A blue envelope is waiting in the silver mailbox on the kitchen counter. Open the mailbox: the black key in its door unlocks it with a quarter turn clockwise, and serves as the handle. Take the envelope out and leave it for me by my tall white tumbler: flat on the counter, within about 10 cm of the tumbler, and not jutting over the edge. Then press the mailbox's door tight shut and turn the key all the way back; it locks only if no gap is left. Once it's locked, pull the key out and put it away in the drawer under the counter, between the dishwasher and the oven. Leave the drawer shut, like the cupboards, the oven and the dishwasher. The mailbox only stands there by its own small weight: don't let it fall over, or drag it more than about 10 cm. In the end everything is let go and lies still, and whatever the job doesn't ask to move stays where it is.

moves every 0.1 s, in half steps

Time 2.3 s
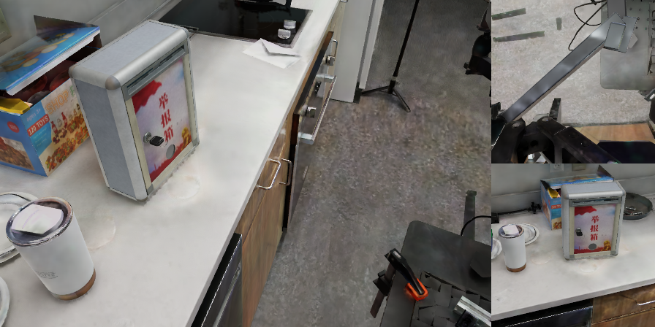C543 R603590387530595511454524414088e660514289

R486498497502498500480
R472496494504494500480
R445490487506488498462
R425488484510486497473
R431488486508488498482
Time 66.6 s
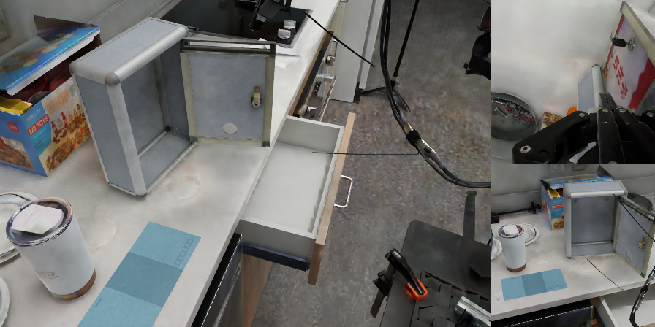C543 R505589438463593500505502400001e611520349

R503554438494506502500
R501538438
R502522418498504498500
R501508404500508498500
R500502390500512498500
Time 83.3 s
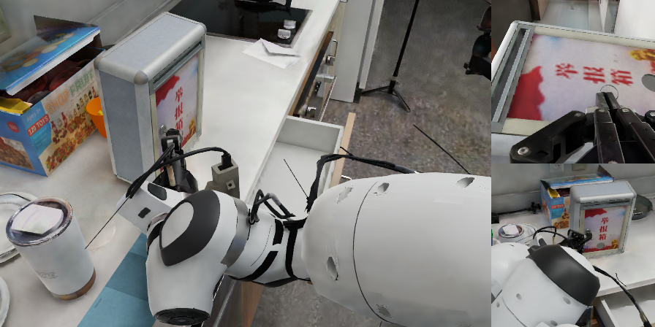C543 R468618397486497599502600503006e565555286

R508498470490496505495
R506498470490498505495
R506498472490498505495
R504498472490498503495
R501498476492498502495
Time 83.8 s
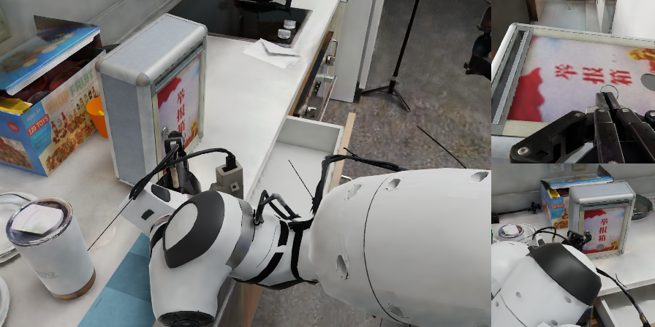C543 R469618395486499599501600501006e566553286

R497498484494498502495
R494500492
R494500500
R492500502
R492500504
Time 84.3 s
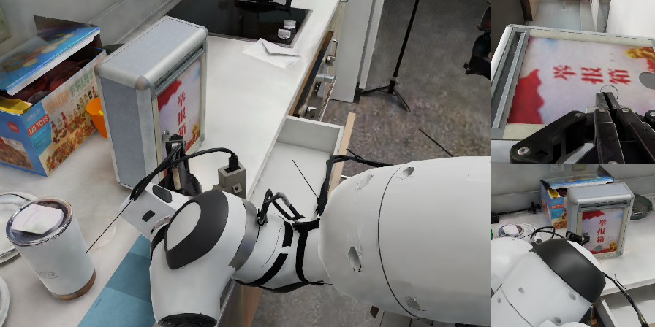C543 R470618393486502599501600498006e568550286

R492500504
R492500504
R492500504
R492500504
R492500504
R492500504
R494500504
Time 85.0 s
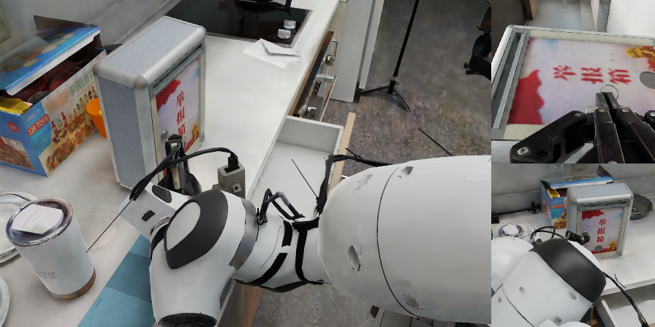C543 R469618393485502599500600498006e567550286

R494500504
R496500502
R498500504
hold
hold
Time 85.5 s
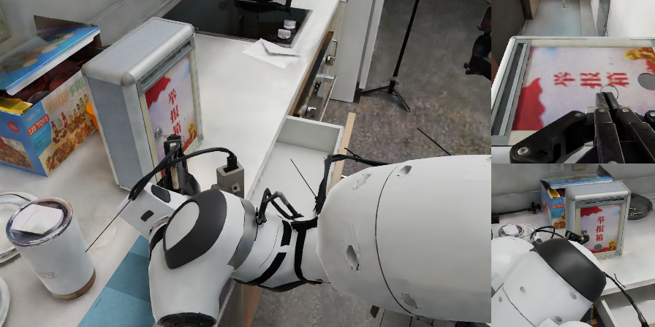C543 R469618393485502599500600498006e567550286

R500500504502498500495
R500500502502496500495
R504500502502492500495
R506500502500488500495
R514500497498488500495
R522500493498490498495
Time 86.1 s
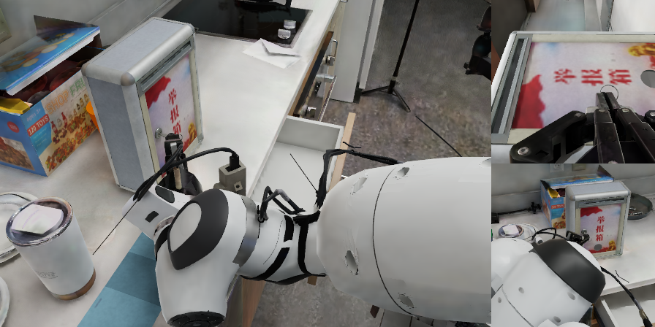C543 R468618394480499598500600500006e567551286

R531500486496494498495
R537500482
R541500482
R543500482494498498495
R545500480494498498495
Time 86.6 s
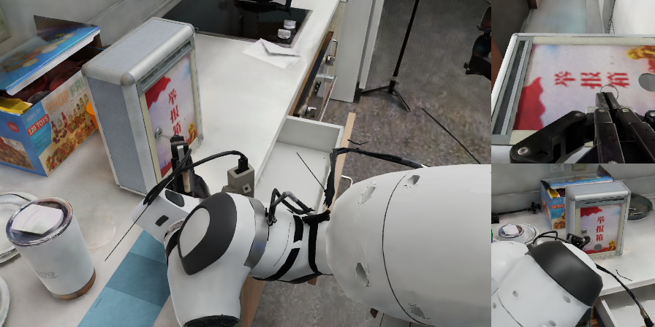C543 R471619393478499598500600501006e568550284

R543498482494500498495
R539488484
R537478486
R532472490
R528468492
